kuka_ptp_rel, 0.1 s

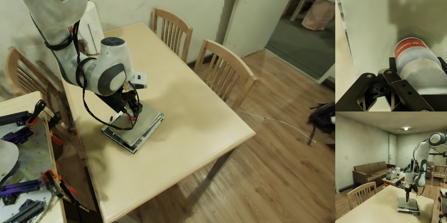R joints -4 39 5 -136 -33 174 16, 456 57 104, 0 0 -100, -31 95 0, 52. Camera 348 -430 722, 32 52 -79, 86 -51 1

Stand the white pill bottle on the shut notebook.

PTP_REL {A1 0.01, A2 0.01, A3 0.00, A4 0.00, A5 0.14, A6 0.00, A7 -0.14}
GRIP(11.4)
